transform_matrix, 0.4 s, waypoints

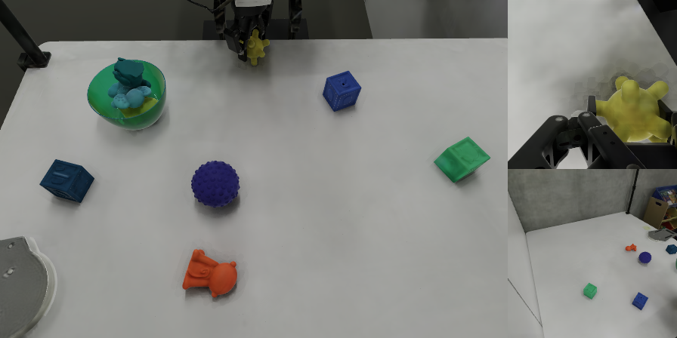R 317 -35 28, 0 0 -100, -78 62 0, 54. Camera 915 -34 567, -47 0 -88, 2 100 -1
matrix: -0.620 -0.784 -0.003 0.317 -0.784 0.620 -0.001 -0.035 0.002 0.002 -1.000 0.028; gripper: 0.054

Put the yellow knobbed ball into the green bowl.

matrix: -0.597 -0.802 -0.009 0.338 -0.802 0.597 0.001 -0.060 0.004 0.008 -1.000 0.101; gripper: 0.014
